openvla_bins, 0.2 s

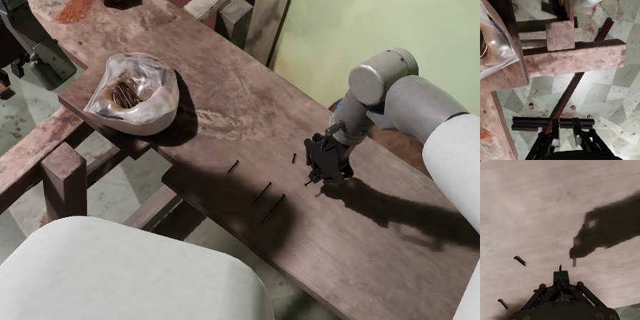R 125 27 1002, -24 53 81, 63 72 -28, 1. L -336 -124 896, -17 49 86, -62 62 -47, 18. Camera 876, 17 -49 -86

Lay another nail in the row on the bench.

122 126 124 120 149 165 0 128 128 128 128 128 128 65
